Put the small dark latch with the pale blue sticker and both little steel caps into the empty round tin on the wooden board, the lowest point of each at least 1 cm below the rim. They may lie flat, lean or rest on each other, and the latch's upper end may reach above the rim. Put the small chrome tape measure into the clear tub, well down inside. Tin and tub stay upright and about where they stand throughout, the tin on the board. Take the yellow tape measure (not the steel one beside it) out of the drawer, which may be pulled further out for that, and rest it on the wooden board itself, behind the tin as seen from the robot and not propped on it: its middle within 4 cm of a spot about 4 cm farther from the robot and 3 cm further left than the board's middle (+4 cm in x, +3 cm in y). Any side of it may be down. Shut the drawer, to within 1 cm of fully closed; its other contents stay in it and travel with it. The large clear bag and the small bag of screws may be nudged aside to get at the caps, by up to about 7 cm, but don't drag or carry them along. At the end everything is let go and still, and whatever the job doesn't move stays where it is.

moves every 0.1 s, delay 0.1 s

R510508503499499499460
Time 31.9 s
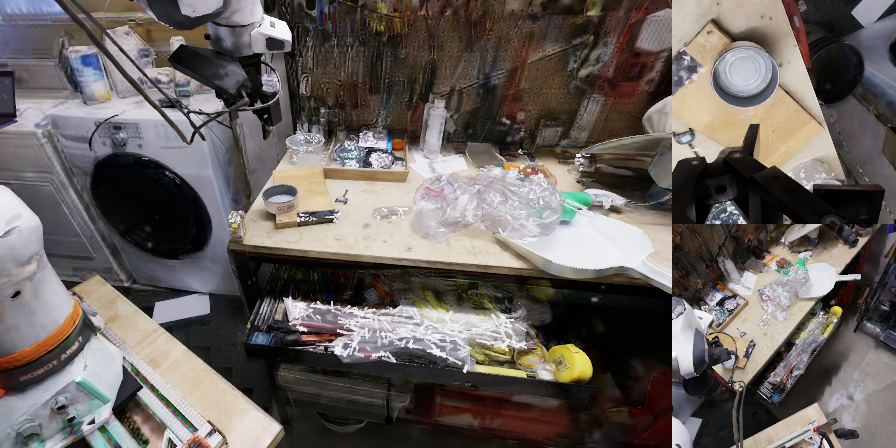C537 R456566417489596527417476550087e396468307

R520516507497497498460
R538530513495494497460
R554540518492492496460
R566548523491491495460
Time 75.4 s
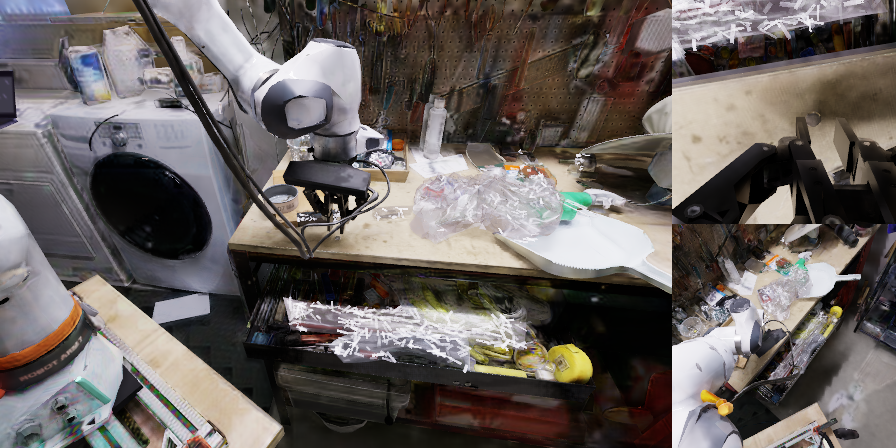C537 R500611390500600500405500531025e421474340

R503514502
R502510501
R501508501
R501507500
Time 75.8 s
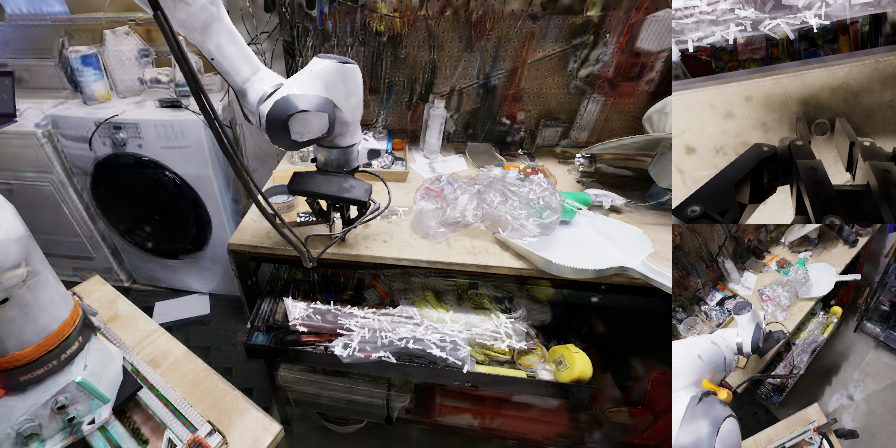C537 R501615390500600500405500531025e423475343

R501508500
R500508499
R500508499
R499508499
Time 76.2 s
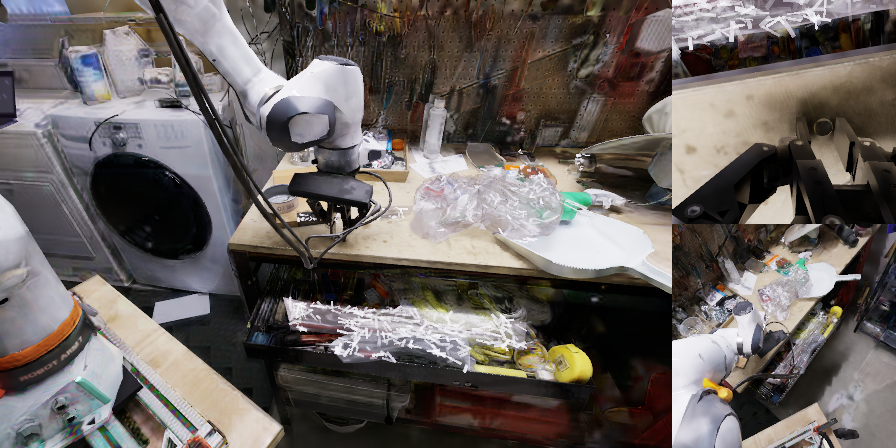C537 R501615390500600500405500531025e423475343

R499508499
R499508499499500500475
R499508499499500500475
R499508499499500501478
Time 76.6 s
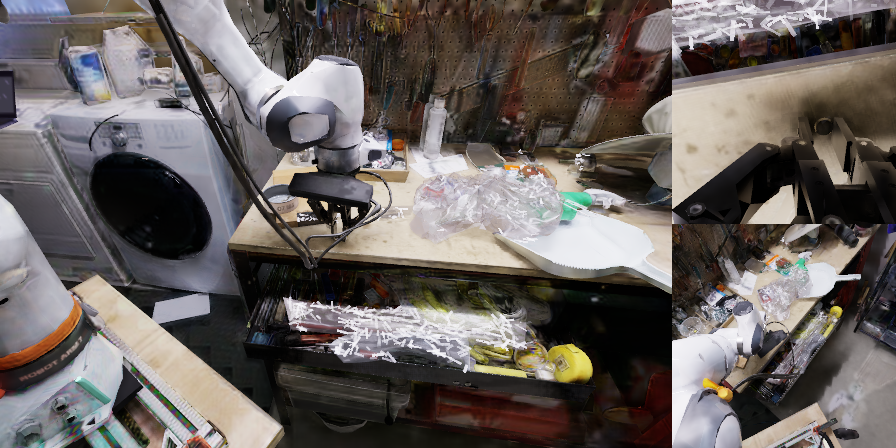C537 R502615390501600501405501531012e423475343

R497508499499500501488
R497508499499500501488
R497508499499500501488
R497508499
R497508499
R497508499
R497508499
R496492498
R495476498
R490454501
R484433503
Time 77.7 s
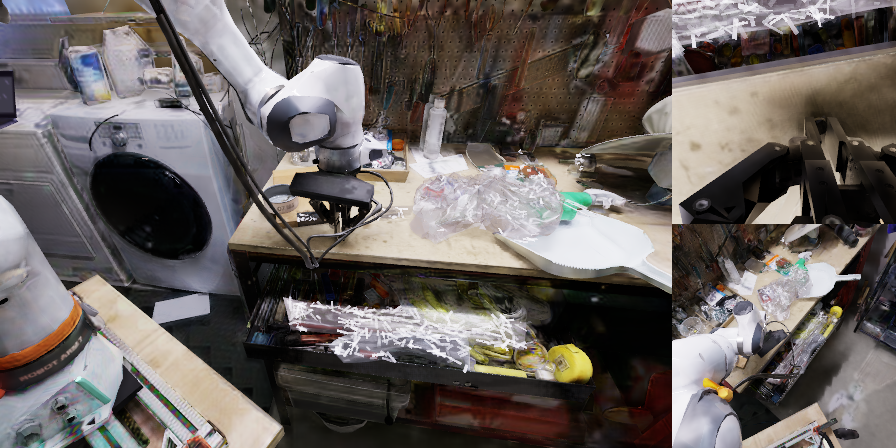C537 R502613391501600501405500531012e422474341

R467433516
R450442528
R433463540
R423481546
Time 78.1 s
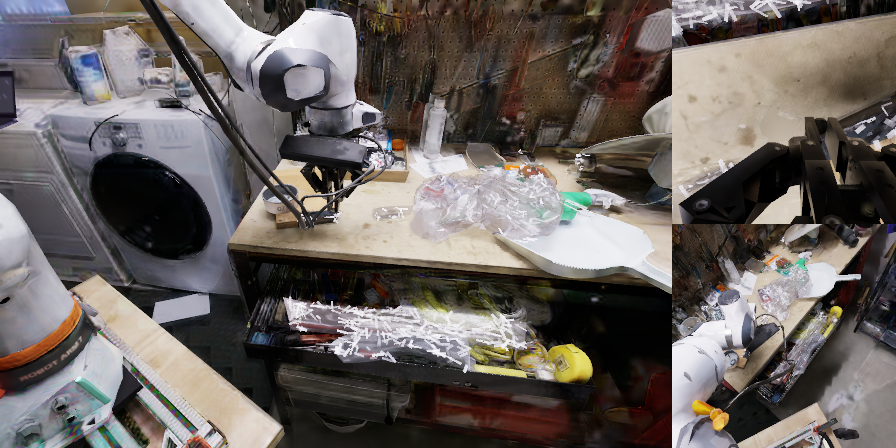C537 R494597400500600503405500531012e416471335

R422492544497501500490
R427496540497501500490
R442500528497501500490
R457503518497502499490
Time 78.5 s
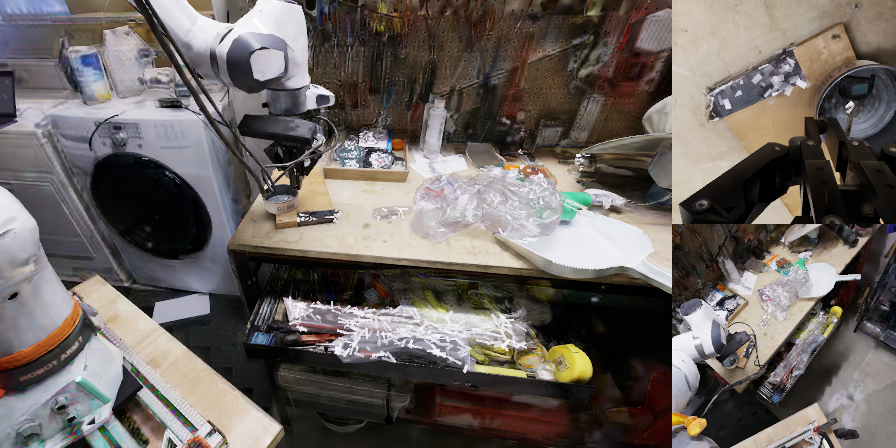C537 R472597417499600502405498530012e411470335

R474511505497502499490
R485520499498502498490
R494526495498502498490
R497529494
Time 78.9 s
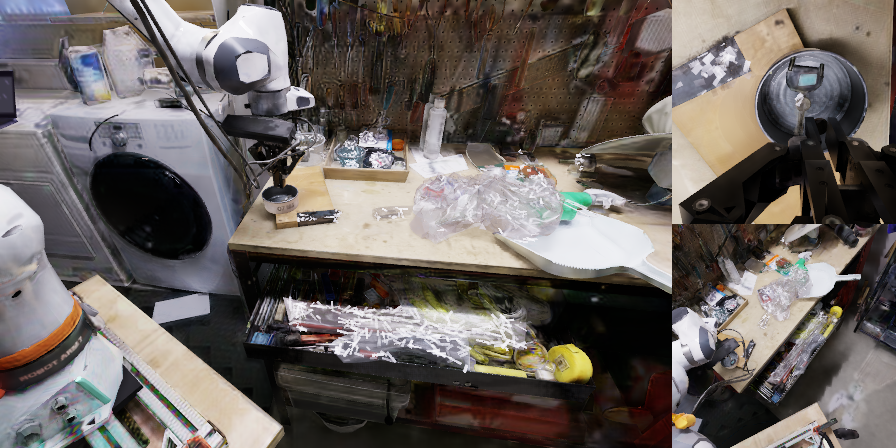C537 R466601420499600501405498530012e411471338

R497521495
R497511496
R497502497
R496497497
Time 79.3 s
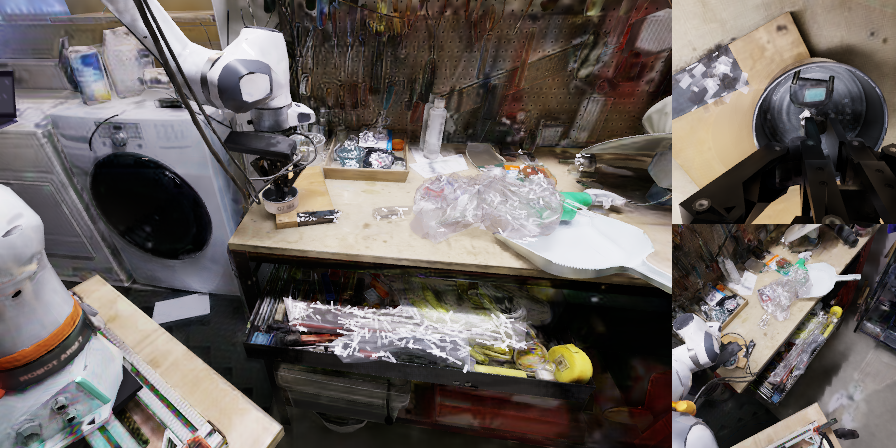C537 R466607419499600500405499530012e412472341

R496496497
R496496497
R497496496
R499496495
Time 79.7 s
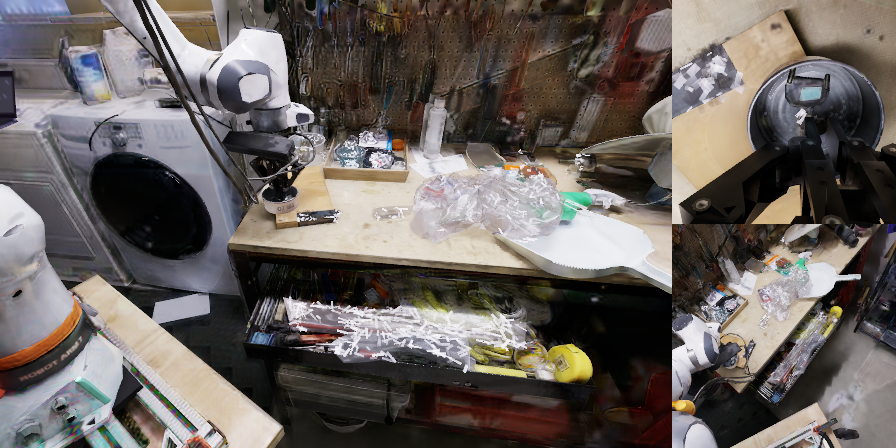C537 R465607420499600500405499532012e412472341

R500497495
R500498496
R500499498
hold
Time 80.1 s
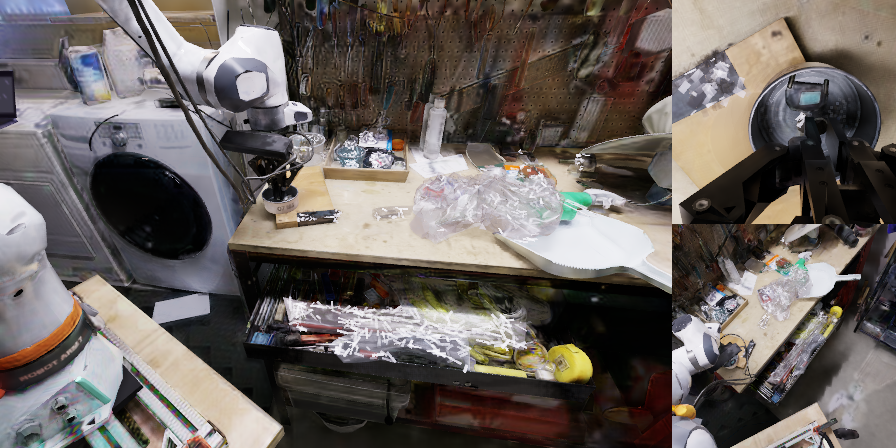C537 R465606418500600500405500532012e411471340

hold
hold
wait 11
R501501501500500500514
R501501501500500500512
